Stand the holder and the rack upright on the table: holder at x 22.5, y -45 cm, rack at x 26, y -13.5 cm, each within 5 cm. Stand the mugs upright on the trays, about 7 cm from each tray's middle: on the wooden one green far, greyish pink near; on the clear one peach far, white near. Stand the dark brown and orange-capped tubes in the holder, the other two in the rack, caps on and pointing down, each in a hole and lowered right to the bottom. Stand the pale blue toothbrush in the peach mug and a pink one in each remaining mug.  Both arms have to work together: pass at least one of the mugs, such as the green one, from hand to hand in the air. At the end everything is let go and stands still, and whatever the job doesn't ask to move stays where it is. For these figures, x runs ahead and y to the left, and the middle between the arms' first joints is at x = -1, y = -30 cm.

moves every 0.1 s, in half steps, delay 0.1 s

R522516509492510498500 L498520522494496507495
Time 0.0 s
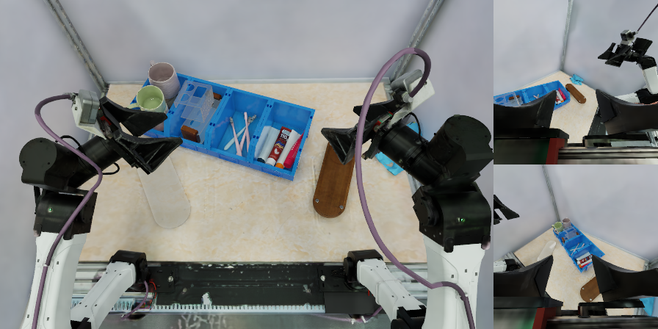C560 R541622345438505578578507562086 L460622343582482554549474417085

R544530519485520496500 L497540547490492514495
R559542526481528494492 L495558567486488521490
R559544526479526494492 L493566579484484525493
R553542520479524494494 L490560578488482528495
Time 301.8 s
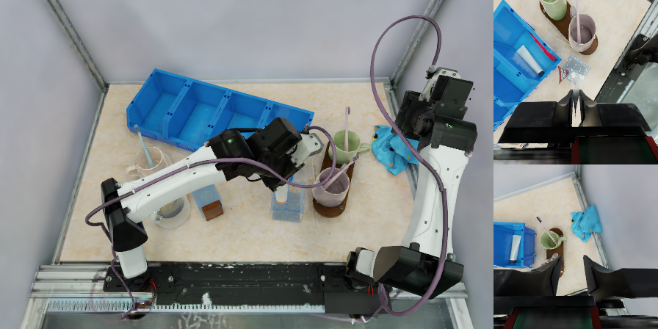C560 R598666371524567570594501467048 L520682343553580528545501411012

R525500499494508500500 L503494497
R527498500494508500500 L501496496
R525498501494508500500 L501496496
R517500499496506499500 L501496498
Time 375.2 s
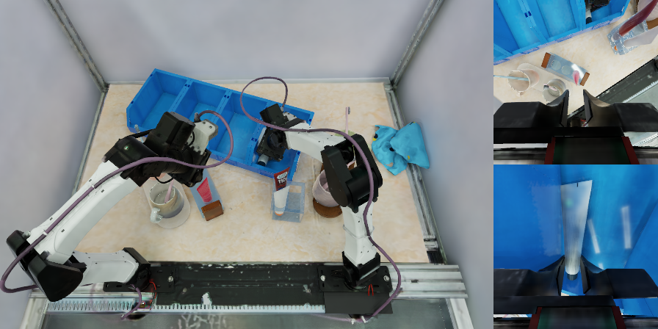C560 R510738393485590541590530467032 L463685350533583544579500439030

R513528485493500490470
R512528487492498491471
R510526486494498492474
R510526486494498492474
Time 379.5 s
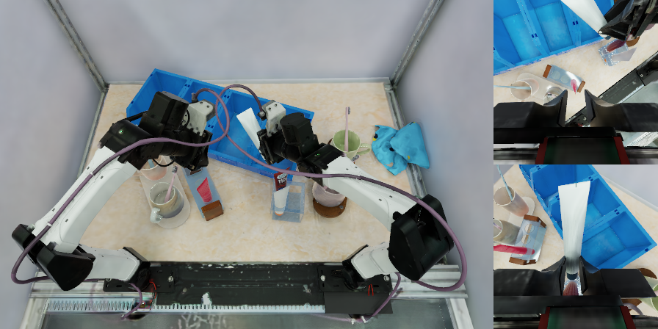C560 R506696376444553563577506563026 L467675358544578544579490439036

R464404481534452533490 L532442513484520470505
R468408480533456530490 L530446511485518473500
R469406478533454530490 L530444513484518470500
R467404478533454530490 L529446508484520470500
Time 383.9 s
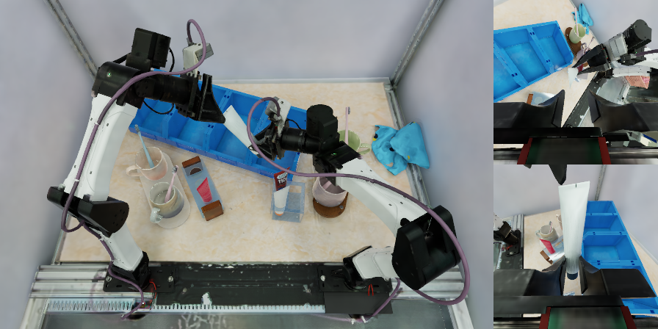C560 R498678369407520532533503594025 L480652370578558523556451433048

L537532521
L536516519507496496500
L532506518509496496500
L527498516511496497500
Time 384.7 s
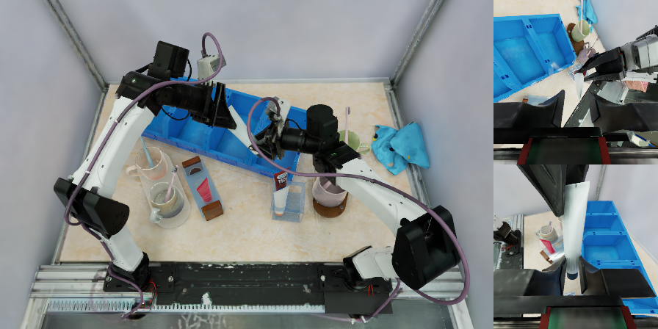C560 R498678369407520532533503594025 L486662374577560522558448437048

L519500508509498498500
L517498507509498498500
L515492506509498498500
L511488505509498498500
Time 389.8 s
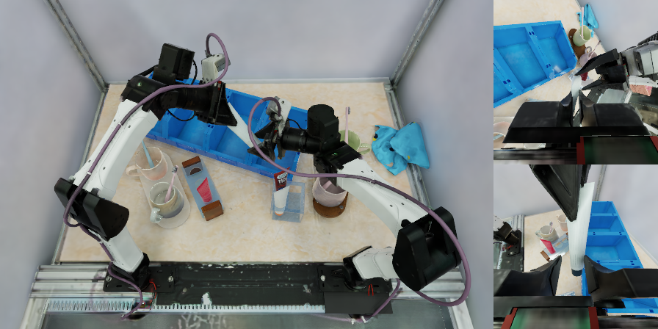C560 R499677368407520532533503594049 L489663375577558525559450436008

R591476481499510498500 L503502497
R572494488497510495500 L503502497
R572514496488520490500 L492504500499502502492
R578526504484530485500 L478508504
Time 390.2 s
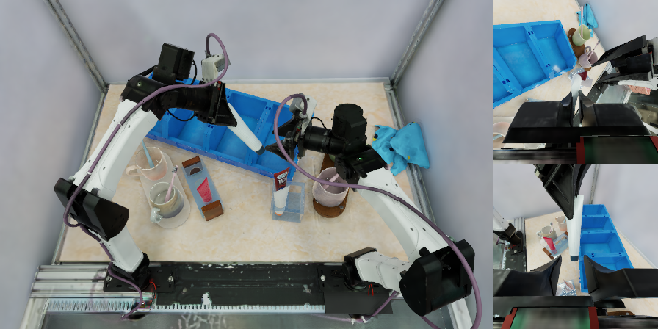C560 R511669365409517537538501593049 L489663375577558525559450436008

R588528511482540484500 L454526501504500514492
R595520517484548483500 L436542498509498526492
R577516521488542484500 L440546491508498529492
R577516522488542484500 L430554484512496537492
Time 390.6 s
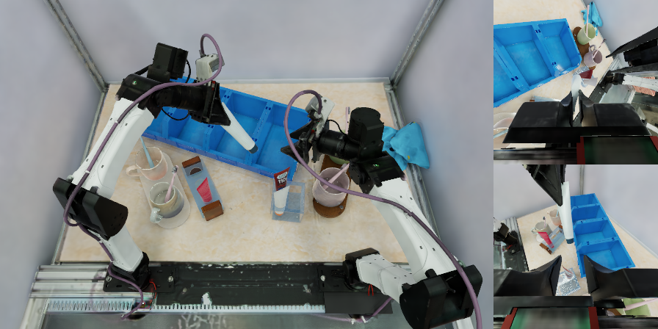C560 R522670363416524549551506586049 L483666377574561526561453436008

R582514526488544484500 L418548482517494542492
R578512525490540485500 L418542482518494539492
R583506524490542485500 L411542484519494543492
R585504523490544485500 L408548488520492545492
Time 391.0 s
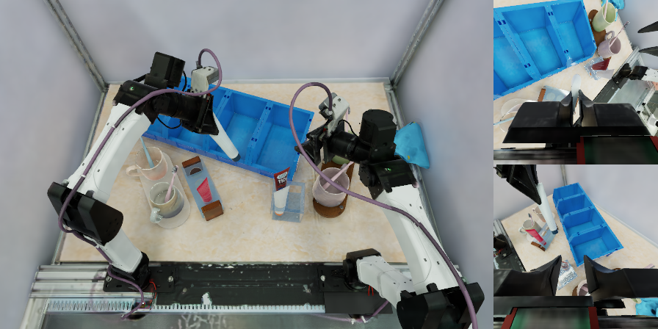C560 R531670364427532561565507575049 L475673376564571530568466435008

R579506521490540485500 L415548490517494542492
R584506520490542485500 L412552489516492544492
R586506519488544484500 L409550492520492545492
R582506520490540485500 L412546493519492543492
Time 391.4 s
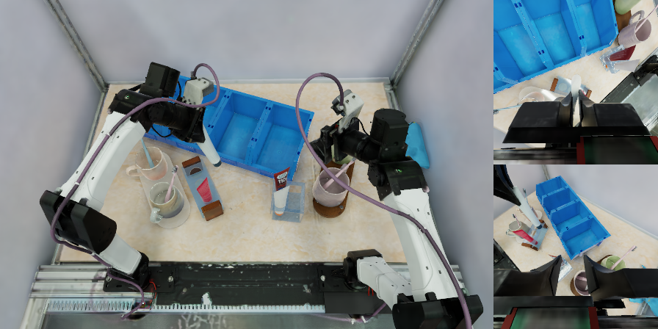C560 R541669365440538570577506563049 L464680374550579535574483435008

R592504519487546486500 L436526498518494532492
R601504517486550485500 L460504507517496520492
R611504518483556487500 L477498508513498512492
R616504517481558488500 L482498505510498509492
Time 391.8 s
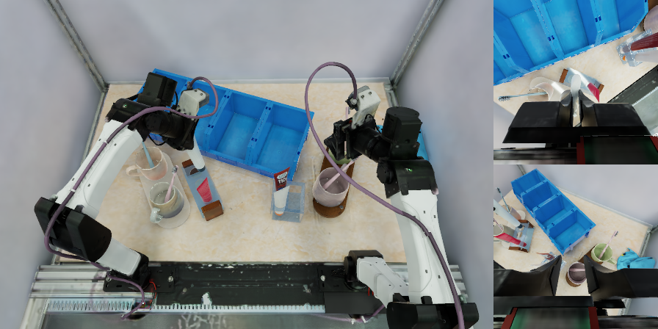C560 R552668366456544578588504547049 L457685373539583539576495435008

R618508518478558491500 L483500501508498509492
R620512516474560495500 L484498499507496506492
R618512516474560497500 L486498498507496506492
R618512511474560497500 L490496499505498504492
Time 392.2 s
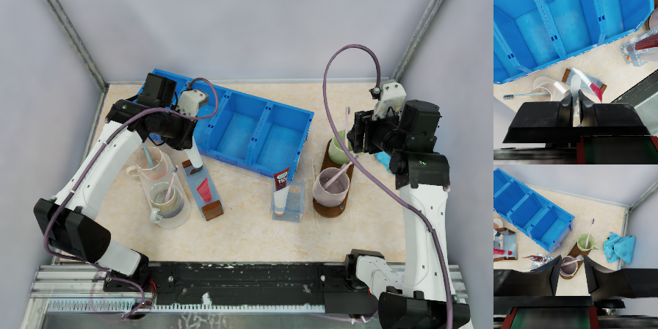C560 R567666368478551583597504523049 L456685374537583541576498436008

R616510511476560497500 L496498501
R618510510476560497500
R588512507482546497500 L502504501
R584512506482542497500 L502504499
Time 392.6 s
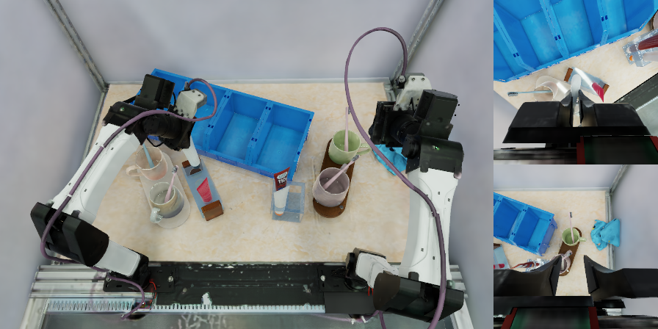C560 R581666369499559581600505498049 L455684374535583544577501436008

R576512504482540497500 L502504499
R582506505484540497500
R567508505487534496500
R560510503488530497500
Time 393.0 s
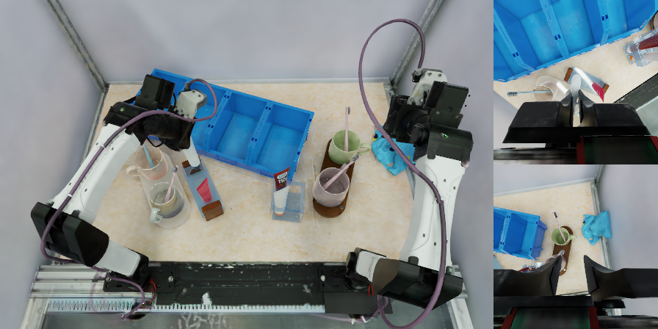C560 R590665370510564576599504483049 L455684373535583543577501436008

R554510501488526497500
R555506504490526497500
R553508505490526497500
R549510504490524497500
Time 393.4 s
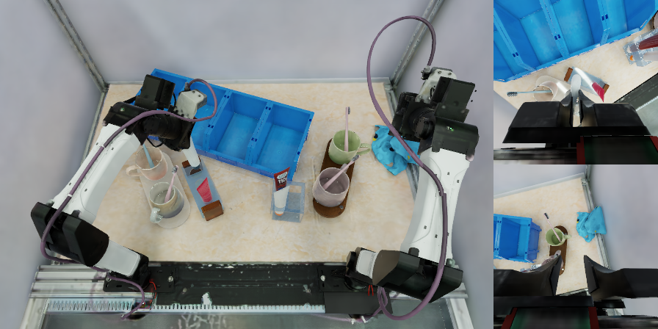C560 R594665370517567573597503475049 L455684373535583543577501436008

R546508505492522498500
R547508503492522498500
R547506503493522496500
R541508504493518496500
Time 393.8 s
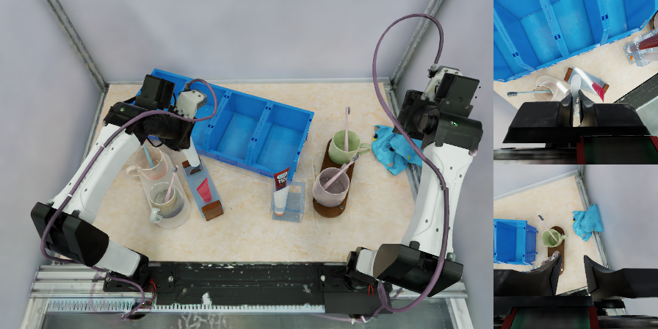C560 R597665370521568570595502470049 L455684373535583543577501436008

R534508504493516496500
R530510505495514496500
R528510504495512496500
R528510504497512497500
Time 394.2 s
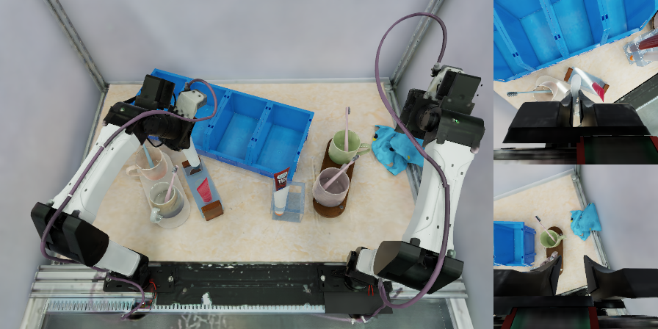C560 R599665370523569569594502467049 L455684373535583543577501436008

R526508505497512497500
R524508505497510497500
R517504505499506498500
R510498503
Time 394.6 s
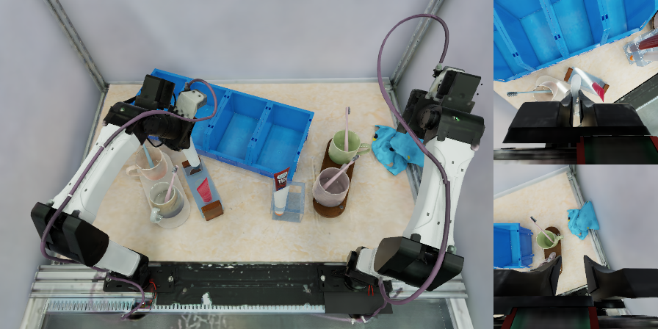C560 R601667370526571566593500464049 L455684373535583543577501436008

R505494504
R501492504
R499494504
R499494504
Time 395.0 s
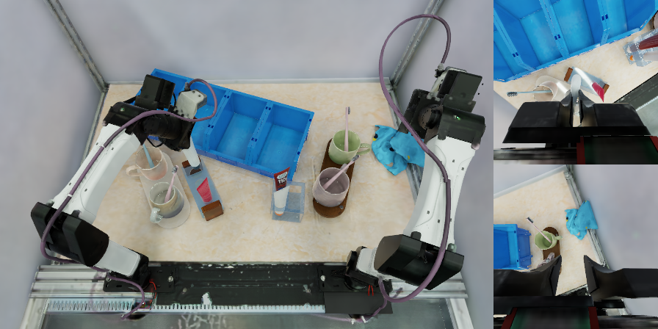C560 R602667370527571565593500462049 L455684373535583543577501436008

R499496504
R498498501
R498498501
hold
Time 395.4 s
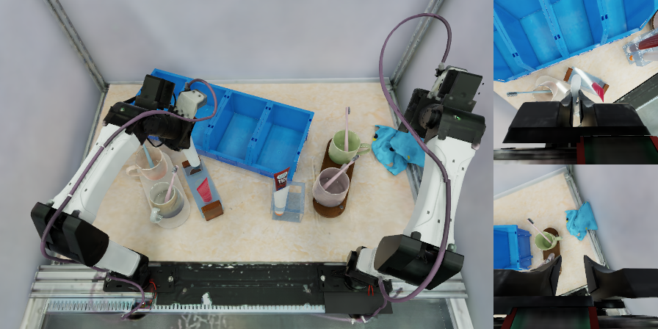C560 R602666370527570566593500462049 L455684373535583543577501436008

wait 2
L500506500498500501492
L499512498495500503492
L499514498494500505492
L497520497494500507492
L495524494491498508492
L493524496491498508492
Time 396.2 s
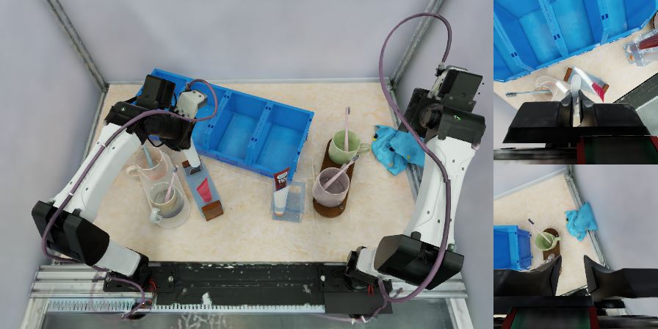C560 R602666371527570566593500462049 L455685374535584542577500436008

L493518496494498507492
L493514496496498507492
L493510496496498507492
L493508496496498505492
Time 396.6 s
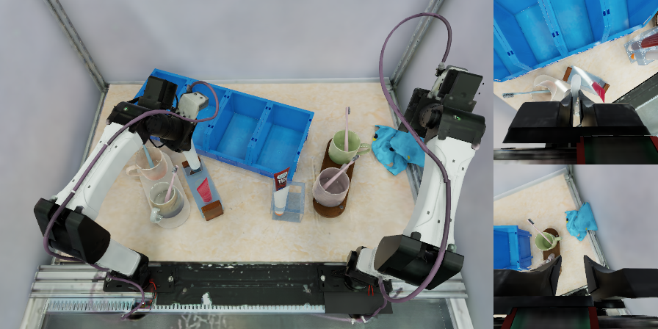C560 R602666370527570566593500462049 L455687373534585541577500436008

L493508496498498506492
L493506496498498506492
L493506496
L495504496
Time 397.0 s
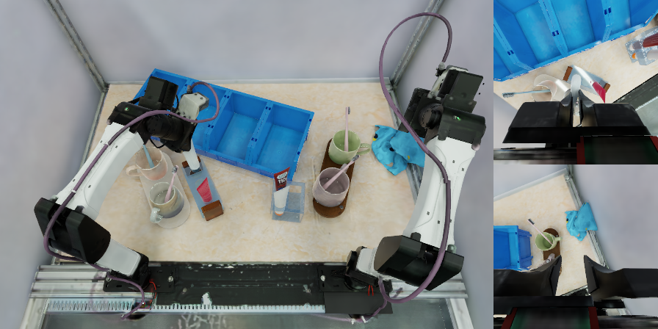C560 R602666370527570566593500462049 L454688373533585541577500436008

L497504497
L499502498
hold
hold
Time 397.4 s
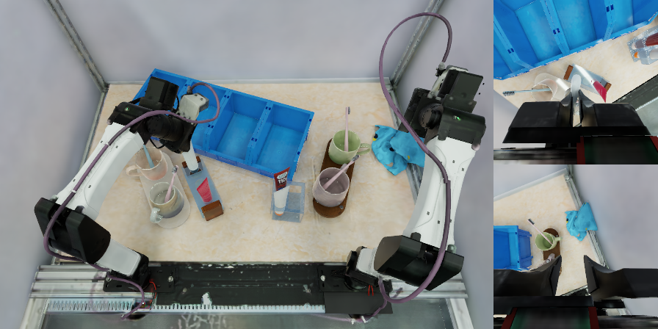C560 R602666370527570566593500462049 L454688373532586541577501437008

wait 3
L502502501
L506506500
L506508500
L504510501
L503508505
